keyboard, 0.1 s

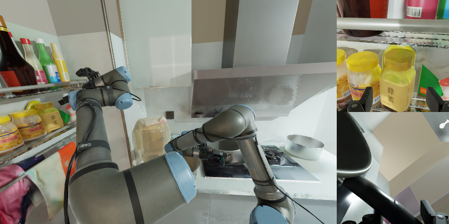R 360 566 716, 97 2 -23, -12 -79 -60, 52. L -489 98 572, -94 33 -6, -7 0 100, 71. Camera 757, -2 30 95, 100 6 0

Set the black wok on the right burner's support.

R> d1 r7 x40
